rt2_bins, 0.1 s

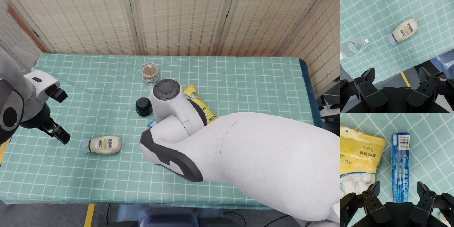R 437 -25 106, -1 0 -100, -72 69 1, 72. L 382 312 299, -13 8 -99, -52 -85 0, 85. Camera 200 -30 858, 38 0 -92, -4 -100 -1

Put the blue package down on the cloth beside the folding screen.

0 128 128 128 128 128 128 39 126 128 129 125 125 128 0
